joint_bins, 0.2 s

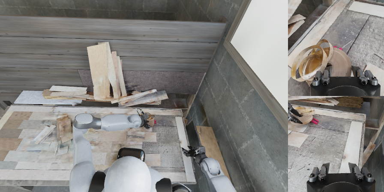R joints -132 29 82 128 65 -34 -10, 372 -358 109, 66 24 -71, 33 -94 0, 51. L joints -25 -65 78 -89 -93 36 -18, 580 -72 51, 42 -40 -82, -80 -59 -12, 51. Camera -107 -40 1199, 67 3 -74, 8 -100 3

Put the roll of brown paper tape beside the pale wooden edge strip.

128 128 128 128 128 128 128 147 129 97 127 149 114 129 119 99
